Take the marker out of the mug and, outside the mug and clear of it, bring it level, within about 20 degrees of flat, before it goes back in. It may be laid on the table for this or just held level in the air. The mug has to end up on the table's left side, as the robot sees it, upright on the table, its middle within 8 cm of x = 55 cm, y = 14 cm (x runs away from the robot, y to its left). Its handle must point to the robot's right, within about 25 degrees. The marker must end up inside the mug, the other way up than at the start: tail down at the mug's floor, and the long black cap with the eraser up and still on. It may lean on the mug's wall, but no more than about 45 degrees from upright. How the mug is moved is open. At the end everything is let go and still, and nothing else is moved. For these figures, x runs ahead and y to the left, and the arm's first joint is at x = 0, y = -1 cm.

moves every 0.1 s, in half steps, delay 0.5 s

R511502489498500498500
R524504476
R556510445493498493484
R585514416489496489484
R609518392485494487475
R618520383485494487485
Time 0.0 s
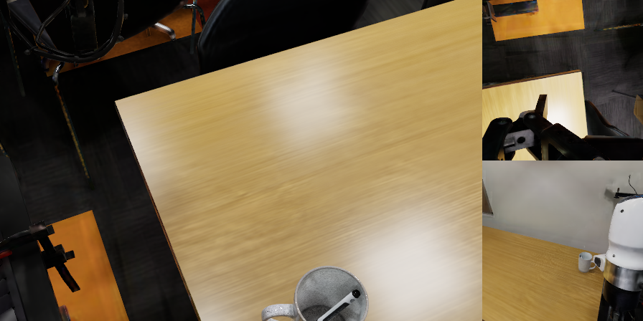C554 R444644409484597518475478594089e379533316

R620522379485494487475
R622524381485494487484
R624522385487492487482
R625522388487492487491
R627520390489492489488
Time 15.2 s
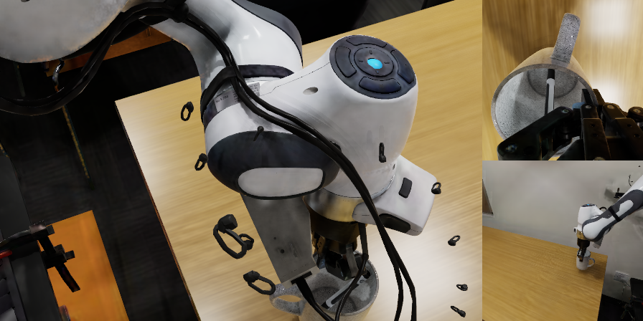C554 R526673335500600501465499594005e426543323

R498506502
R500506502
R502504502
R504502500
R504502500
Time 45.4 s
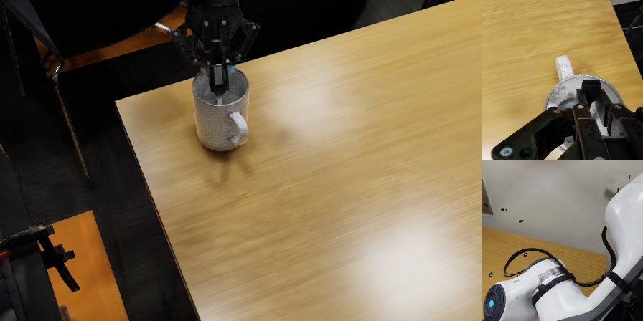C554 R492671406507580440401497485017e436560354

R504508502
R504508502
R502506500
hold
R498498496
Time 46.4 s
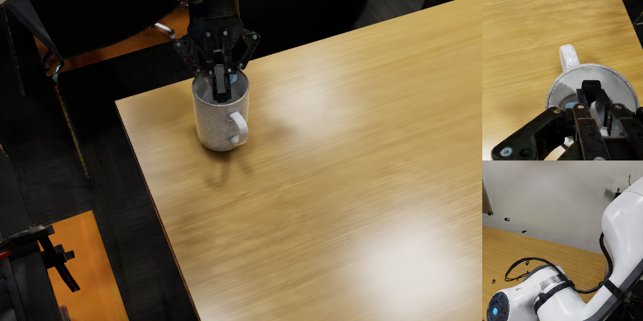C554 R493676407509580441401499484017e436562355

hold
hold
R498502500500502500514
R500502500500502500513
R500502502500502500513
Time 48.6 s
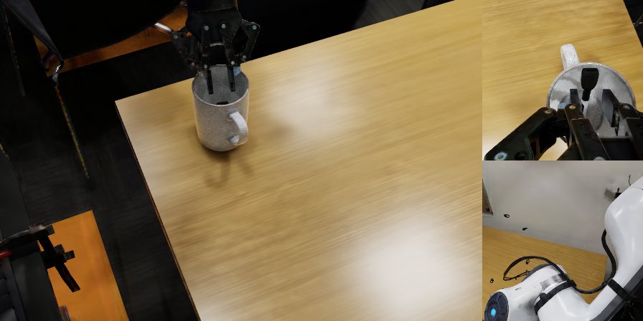C554 R493672409511581442401502484030e435560356

R495464508495500510500
R496478504495500510500
R496486500495500508500
R496492498497500508500
R494494497497500508500
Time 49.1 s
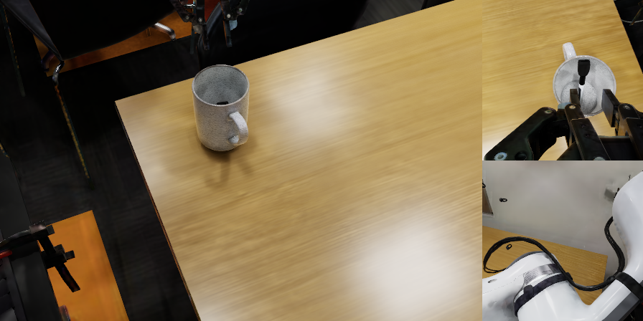C554 R491657417512581443401504484030e431559358

R494494497495500508500
R496494498495500508500
R496496500497500508500
hold
hold
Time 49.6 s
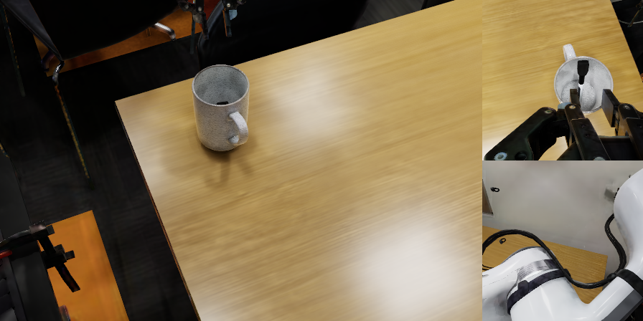C554 R491654418512581442401504484030e431559358

hold
hold
hold
hold
hold
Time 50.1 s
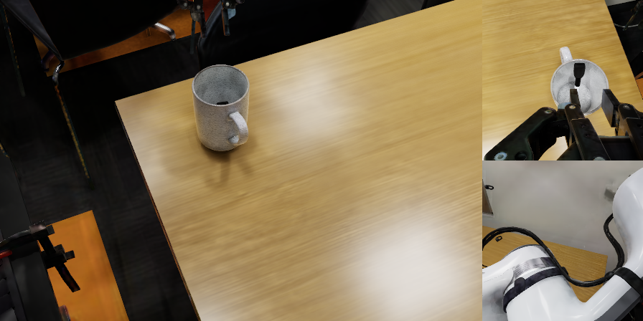C554 R491653418510580441401500484030e431559359

hold
hold
hold
hold
hold
hold
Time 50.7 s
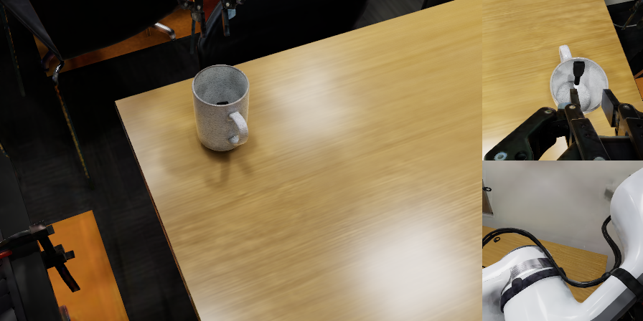C554 R491654418509580441401499484030e432560359

hold
hold
hold
hold
hold
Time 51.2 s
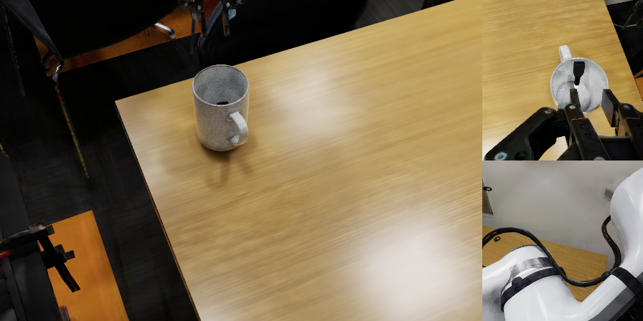C554 R491654418509580441401499485030e432560359

hold
hold
hold
hold
hold
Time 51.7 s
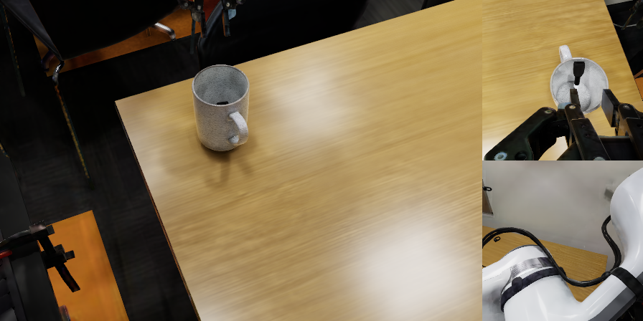C554 R491654418509580441401499485030e432560359

done
